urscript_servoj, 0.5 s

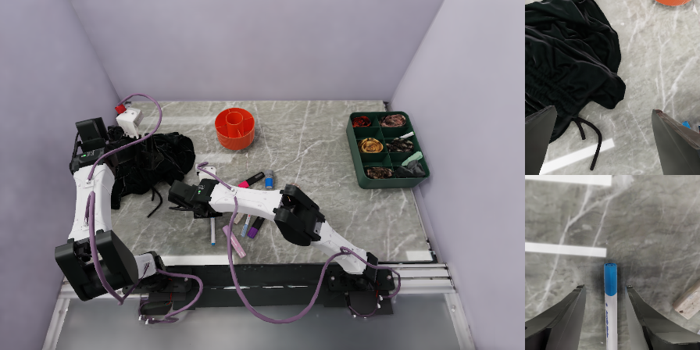R joints 70 140 120 -55 29 60, 224 165 43, 52 6 -85, 10 -99 -1, 38. L joints 18 73 62 -35 33 20, 332 335 217, 73 -33 -60, -32 -94 12, 86. Camera -175 11 956, 50 -2 -86, -1 -100 2
servoj([1.2139, 2.4404, 2.0965, -0.9675, 0.5055, 1.0518]) # right
rq_move(143) # right
servoj([0.3174, 1.2681, 1.0845, -0.6174, 0.5838, 0.3543]) # left
rq_move(0) # left

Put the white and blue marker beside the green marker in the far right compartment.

servoj([1.2125, 2.4552, 2.0352, -0.9103, 0.5034, 1.0579]) # right
rq_move(140) # right
